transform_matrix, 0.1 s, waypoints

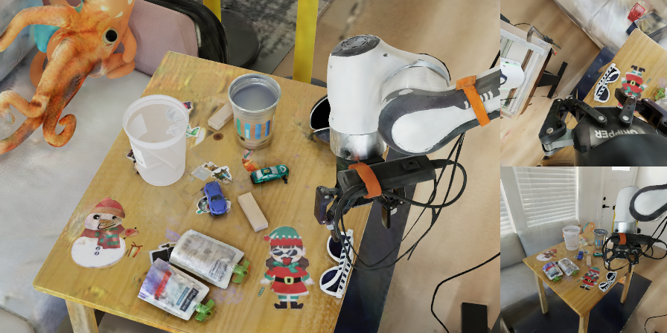R 430 156 62, -15 29 -94, 90 44 0, 88. Camera 488 948 1195, 10 -62 -78, -99 -16 0
matrix: -0.415 0.898 -0.146 0.430 0.848 0.440 0.295 0.156 0.329 -0.002 -0.944 0.062; gripper: 0.088

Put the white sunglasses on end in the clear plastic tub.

matrix: -0.207 0.974 -0.096 0.447 0.888 0.228 0.398 0.156 0.410 -0.003 -0.912 0.064
